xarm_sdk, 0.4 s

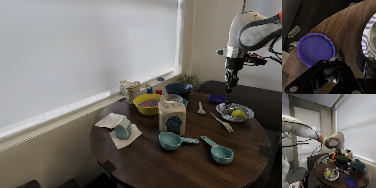R 482 -163 98, 5 -5 -100, -46 88 -7, 25. Camera 293 622 393, 68 -62 -38, -70 -71 -8
arm.set_servo_cartesian([482.1, -163.0, 98.1, -176.0, 1.3, -152.2])
arm.set_gripper_position(241)

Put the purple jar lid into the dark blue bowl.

arm.set_servo_cartesian([537.4, -215.5, 101.5, -179.1, 0.4, -152.3])
arm.set_gripper_position(245)
